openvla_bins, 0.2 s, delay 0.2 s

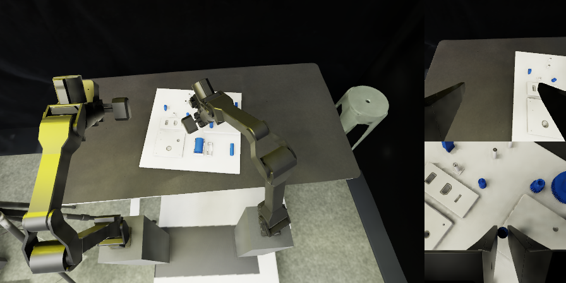R -34 -89 941, -23 4 97, 86 -46 22, 9. L -328 -111 738, -4 -35 93, 100 -5 3, 86. Camera 865, 0 -47 -88

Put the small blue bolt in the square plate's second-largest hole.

118 133 126 127 126 122 0 128 128 128 128 128 128 255
